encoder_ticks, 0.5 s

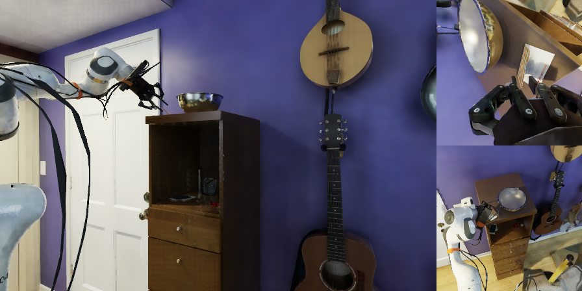R joints 89 43 -106 -76 11 107 -41, 638 93 425, 53 -55 -65, -37 54 -76, 31. Camera -160 -713 253, 84 54 0, 54 -84 0
3059,2533,842,1178,2171,3266,1579,31

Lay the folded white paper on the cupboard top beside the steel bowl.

3116,2529,790,1235,2163,3168,1587,87
